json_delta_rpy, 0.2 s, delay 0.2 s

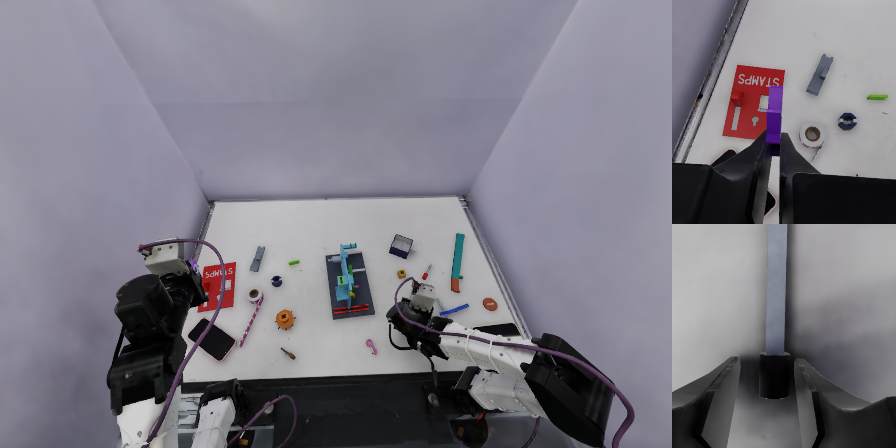R 217 -202 19, 65 -21 -73, -33 -94 -2, 41. L 237 356 325, 91 19 -37, 21 -98 0, 8. Camera -55 41 878, 62 -2 -79, -4 -100 0

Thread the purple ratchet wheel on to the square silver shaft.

{"right": {"position": {"x": -5.8, "y": 0.9, "z": 4.2}, "rotation": {"roll": -0.6, "pitch": 0.4, "yaw": 0.1}, "grip": 0.45}, "left": {"grip": 0.00}}
